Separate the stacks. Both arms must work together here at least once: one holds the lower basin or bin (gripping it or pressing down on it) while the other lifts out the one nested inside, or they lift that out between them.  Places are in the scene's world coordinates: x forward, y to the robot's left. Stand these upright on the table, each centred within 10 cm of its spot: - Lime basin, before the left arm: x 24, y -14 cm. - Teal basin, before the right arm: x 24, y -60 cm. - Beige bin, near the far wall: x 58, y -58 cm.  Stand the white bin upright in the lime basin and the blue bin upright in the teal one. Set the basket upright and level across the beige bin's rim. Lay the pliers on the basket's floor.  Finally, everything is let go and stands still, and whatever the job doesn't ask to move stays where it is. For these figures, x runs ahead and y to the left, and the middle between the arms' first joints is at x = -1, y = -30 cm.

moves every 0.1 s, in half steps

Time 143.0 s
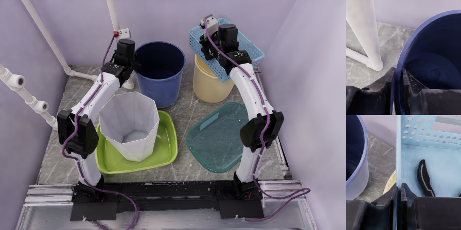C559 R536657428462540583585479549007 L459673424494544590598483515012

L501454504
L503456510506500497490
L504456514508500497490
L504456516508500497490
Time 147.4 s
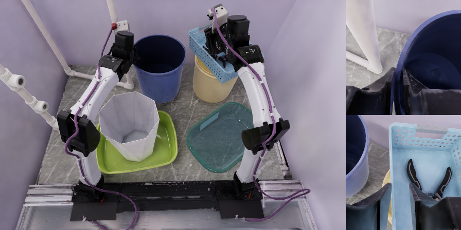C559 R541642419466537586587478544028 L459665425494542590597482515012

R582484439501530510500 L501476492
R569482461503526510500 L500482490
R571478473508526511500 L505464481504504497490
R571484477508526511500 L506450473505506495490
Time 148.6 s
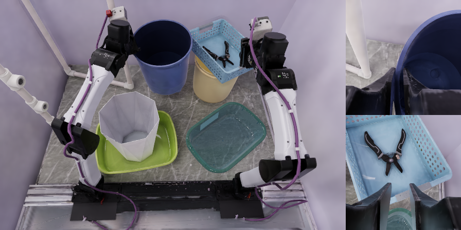C559 R572637400494532595598485511028 L464644420503533594597475506012

R582500466502526512500 L535418420505514495490
R565500474501522510500 L528432433505512495490
R562502470500522512500 L535440424503514495490
R562506468500520512500 L536452416500516498490
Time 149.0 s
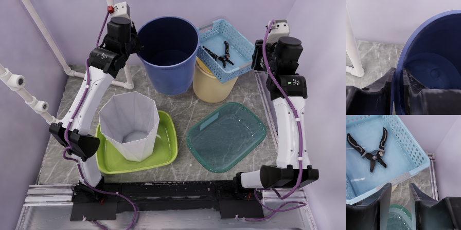C559 R583634395504529596599488500028 L470636413509531595596473500012

R577512462498524512500 L543454407498518498490
R562516468496520511500 L535460420500514498490
R554510470496518513500 L536462416499516496490
R554510470496516513500 L536466414499516496490
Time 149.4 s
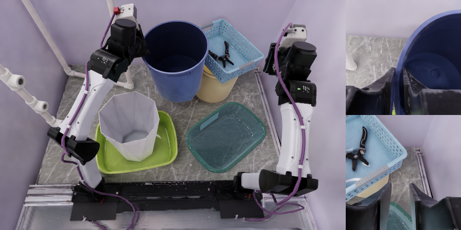C559 R594633389515528595599491487028 L477633404517532593596473492012

R571512463496520515500 L545470406495518497490
R558510469496516513500 L535476422497514496490
R546508469498512512500 L539480423497514496490
R540508472498510514500 L537484426497514496490
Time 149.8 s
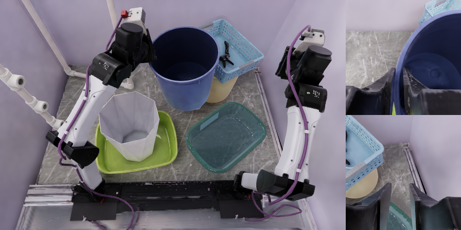C559 R605633384524529592597495476028 L486630395525532591594471484012

R554508468498514514500 L550488418496516499490
R545508475498512512500 L540492429496512499490
R516506487500504510500 L541500435496510501490
R496502499499496508500 L538502444498508502490
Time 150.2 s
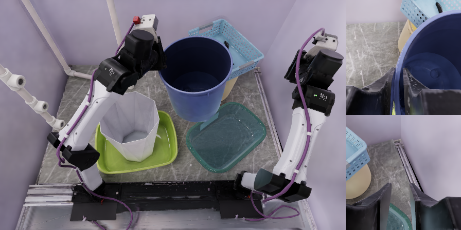C559 R612634380530531590595497469028 L496631386534534588592471475012

R490500501501496508500 L548504440498508502490
R492500501501496506500 L537504450498506502490
R494498503501498506500 L544516455498508502490
R494498503 L545526463497506505490
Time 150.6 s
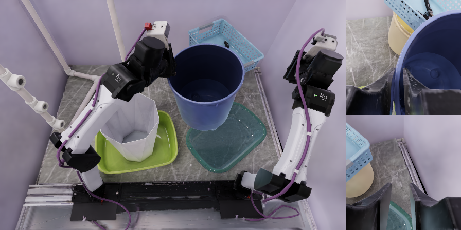C559 R611634380528532590595499470028 L505631379540534585590471469012

R498496502 L559536465497506505490
L550534472497506505490
L560546479495506505490
R503506504 L565556488495506507490
